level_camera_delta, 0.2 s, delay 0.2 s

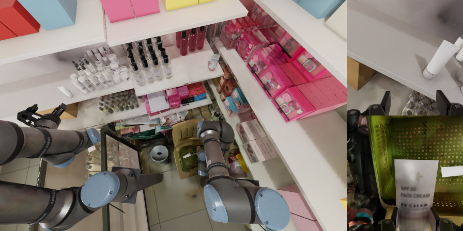R 186 1367 210, 4 97 25, -97 10 -20, 44. L -662 595 329, -37 48 79, 78 -30 55, 63. Camera 650, -5 91 41, 100 6 0

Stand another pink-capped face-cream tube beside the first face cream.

R507332563510440473461 L480554466508445447503
